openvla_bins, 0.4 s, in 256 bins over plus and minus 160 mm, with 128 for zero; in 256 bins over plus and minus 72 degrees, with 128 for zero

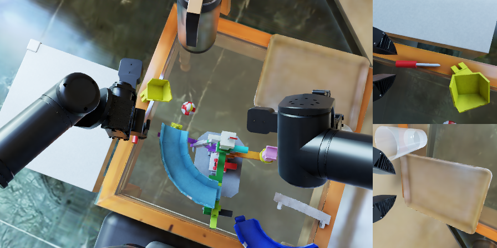R 307 -39 911, 41 -21 89, -2 -97 -22, 31. L -134 21 1021, -1 24 97, 99 14 -3, 30. Camera 1086, 0 -19 -98

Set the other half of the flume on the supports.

132 177 148 123 125 130 85 128 128 128 128 128 128 85
